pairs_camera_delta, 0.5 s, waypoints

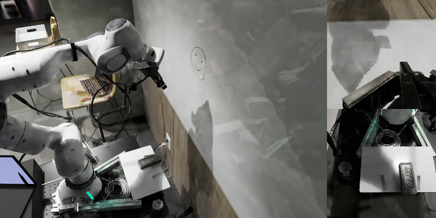R 1 -98 941, 44 49 75, -37 -66 65, 0. Camera 1107, 0 -74 -67

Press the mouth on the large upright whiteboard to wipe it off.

position x=+83 y=-73 z=-20 rotation rx=+5.5 ry=+25.1 rz=-14.0 grip=+1
